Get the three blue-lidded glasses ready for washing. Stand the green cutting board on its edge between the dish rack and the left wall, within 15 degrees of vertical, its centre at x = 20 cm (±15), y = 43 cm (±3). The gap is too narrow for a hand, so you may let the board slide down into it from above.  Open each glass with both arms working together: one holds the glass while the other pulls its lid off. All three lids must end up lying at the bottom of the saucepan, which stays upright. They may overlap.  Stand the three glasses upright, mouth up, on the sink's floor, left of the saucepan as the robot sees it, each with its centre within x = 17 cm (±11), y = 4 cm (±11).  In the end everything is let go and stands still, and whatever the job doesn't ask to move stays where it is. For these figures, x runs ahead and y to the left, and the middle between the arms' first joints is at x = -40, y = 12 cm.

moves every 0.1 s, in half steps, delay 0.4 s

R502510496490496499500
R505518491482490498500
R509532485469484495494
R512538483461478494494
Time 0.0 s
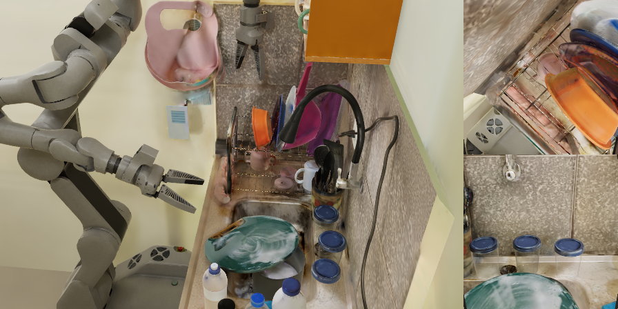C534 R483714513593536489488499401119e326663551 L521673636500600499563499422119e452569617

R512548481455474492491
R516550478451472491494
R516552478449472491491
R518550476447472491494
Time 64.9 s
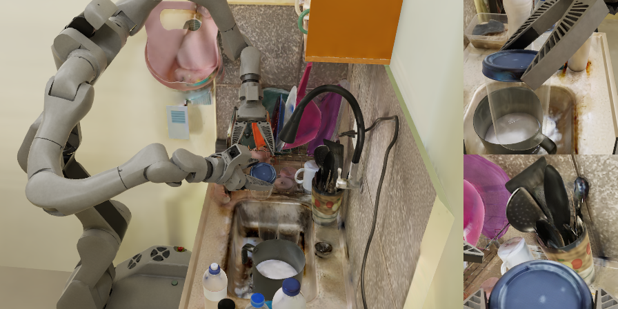C534 R530710536567548557543536418086e397686476 L523711557501564423400500498119e473593614

R501482512 L499508494500498500460e503498506
R500488504 L502500502500500500460
R501490506 L500500502500500502460
R500490504 L500500502500500500460
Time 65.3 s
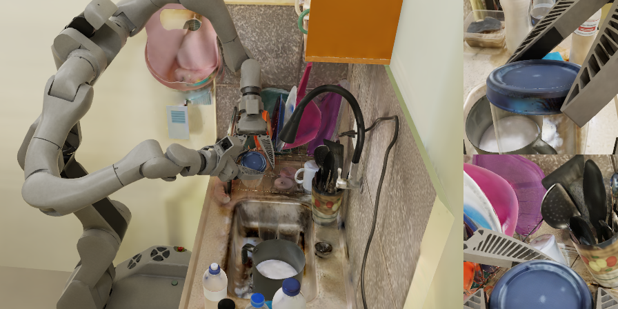C534 R524706546563545563550538422086e395687476 L523719550501564423400500498100e475599611

R500490504 L500500502500500500460
R500492504
R500492504
R500494504
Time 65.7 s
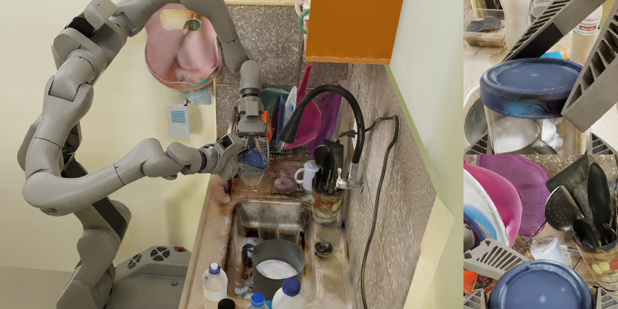C534 R524705546563545563550538422086e395687476 L523719550501564423400500498075e475599611

R500494504
R500496502
hold
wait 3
R499484488
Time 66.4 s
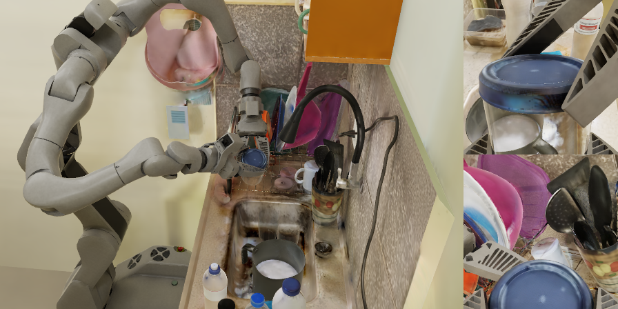C534 R525704546563545563550538422086e396686476 L523719550501564423400500498075e475599612

R500466478
R508460455496506496490
R518464434489514495490
R529494425481526490490
R538520420472536483490
R542540414468540485490
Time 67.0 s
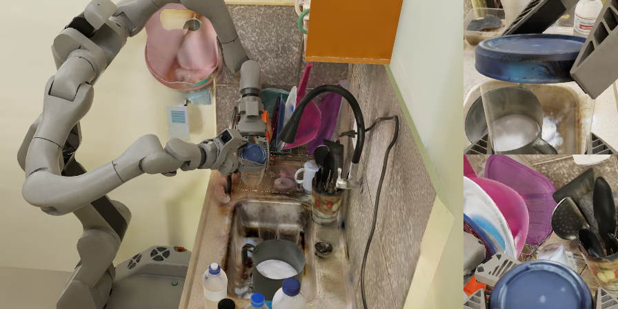C534 R525698544564543564551538423086e396685475 L523719550501564423400500498075e475599612

R542550412469540489490
R531590431473528507490
R519618448478516524490
R517624448481510532490
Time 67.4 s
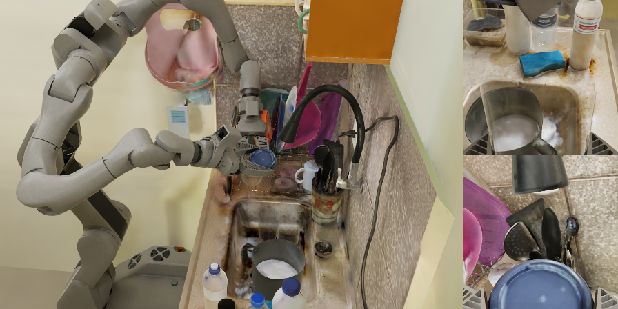C534 R532695530579544544538522410086e393687476 L523719550501564423400500498075e475599612

R515618452483508532490
R515618452483506534490
R517616452485506534490
R521610452485506532490
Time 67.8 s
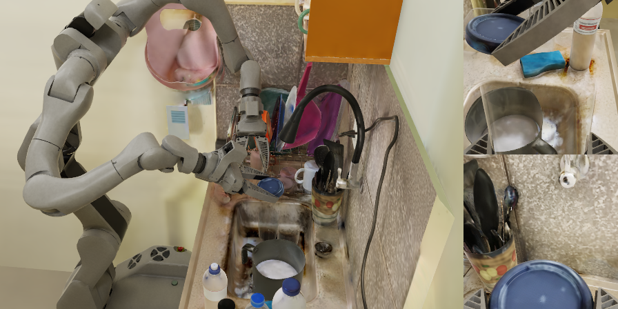C534 R536715519579556523522508403086e396689478 L523719550501564423400500498075e475599612

R522608458485506532490
R523604464487504529490e589494522
R527598467488504525490e583488524
R531590467490504521490
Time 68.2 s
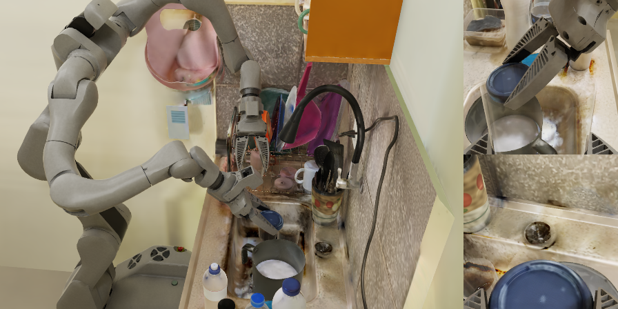C534 R537742513562577515518505402086e411688479 L523719550501564423400500498075e475599612

R526590479492502521490
R519594488494502523490
R519592490494502521490
R519576492493500515490
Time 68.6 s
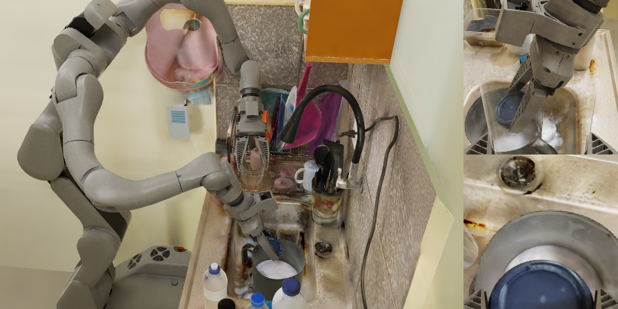C534 R539766509544589509516502401086e428688484 L523719550501564423400500498075e475599612

R522562494495500509490e550486535
R517552490e531490525
R517536484
R507524485
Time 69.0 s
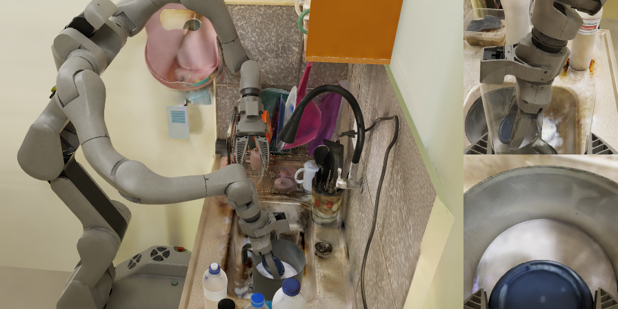C534 R541786509530595506515502401085e442688494 L523719550501564423400500498075e475599612

R499512486
R498506484
R496506484
R496506484
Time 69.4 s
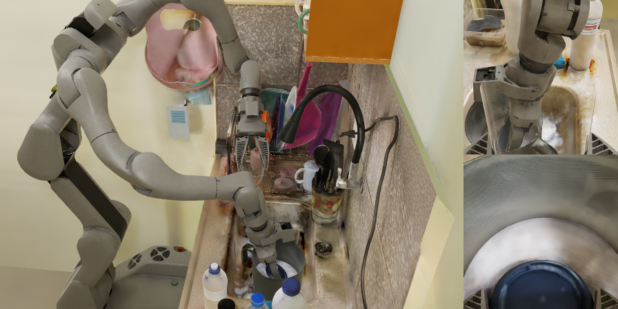C534 R544795510528596506515502401085e448687499 L523719550501564423400500498075e475599612

R496506484
R497504488
R495504490
R495504492
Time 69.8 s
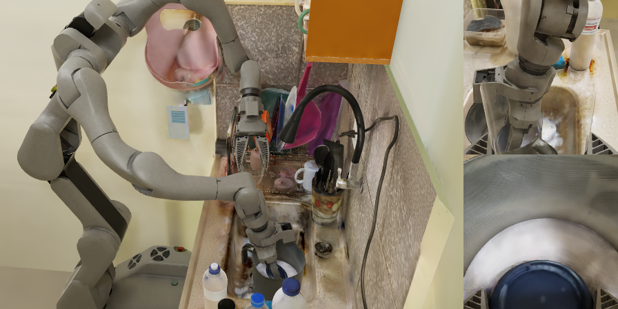C534 R545796510528596506515502401085e448687500 L523719550501564423400500498075e475599612

R496504496
R496502496
R496502498
R496502498
